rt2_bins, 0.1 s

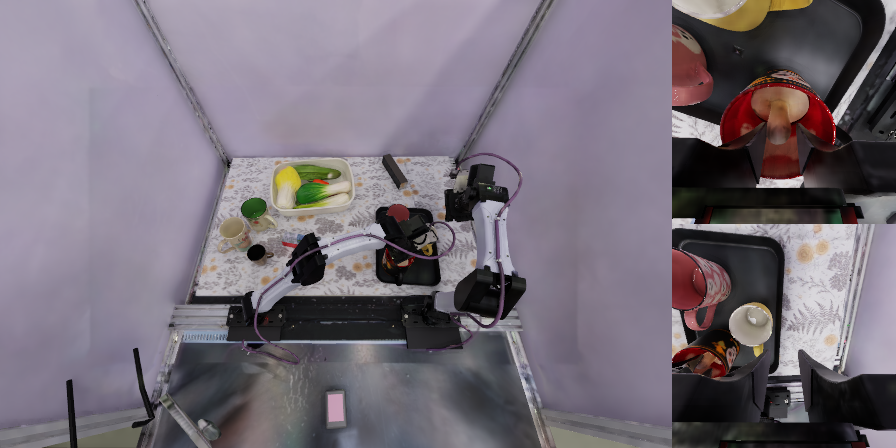R 286 -372 216, 47 -6 -88, 0 -100 7, 36. L 196 -202 93, 14 -41 -90, -95 -33 0, 36. Camera -181 11 972, 51 1 -86, 1 -100 -1

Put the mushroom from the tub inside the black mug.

0 128 128 128 128 128 128 149 128 129 132 126 127 128 148
